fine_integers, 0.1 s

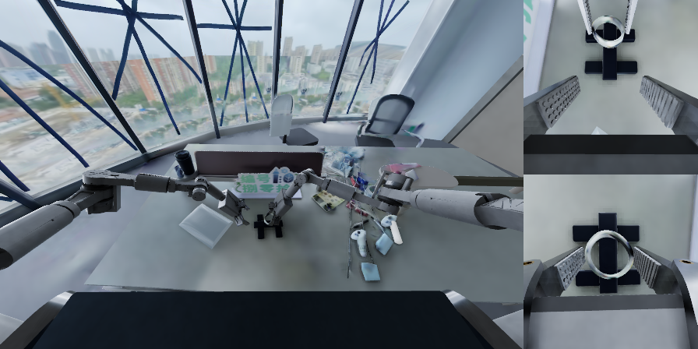R 486 -50 81, -2 37 -93, 100 5 -1, 65. L 475 71 116, 4 -51 -86, -100 -6 -1, 78. Base. Camera 58 -2 811, 73 0 -68, 0 -100 0
48599,-4957,8069,-19572,-20538,-3738,6477,47482,7054,11590,19785,-18683,5568,7800,0,0,0

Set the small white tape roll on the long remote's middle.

48613,-4899,7574,-19586,-20538,-3747,5920,47482,7054,11590,19779,-18679,5566,8019,0,0,4
